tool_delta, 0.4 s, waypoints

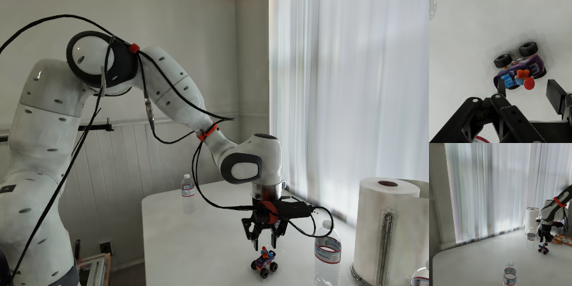R 131 440 575, -1 100 1, -99 -1 -12, 52. Camera 523, -1 19 98, 100 6 0

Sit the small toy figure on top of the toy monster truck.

R502500443500502500536
